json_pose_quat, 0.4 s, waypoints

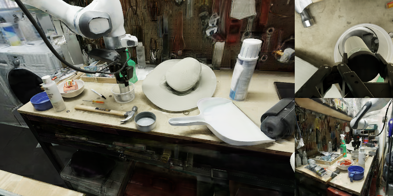R 553 -298 93, 1 0 -100, 36 93 1, 49. Camera -53 -614 453, 79 26 -56, 27 -96 -6
{"arm": {"position": [0.553, -0.298, 0.093], "rotation": [0.005, 0.182, 0.983, 0.002], "gripper": 0.049}}

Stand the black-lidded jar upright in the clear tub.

{"arm": {"position": [0.554, -0.300, 0.093], "rotation": [0.004, 0.183, 0.983, 0.002], "gripper": 0.088}}
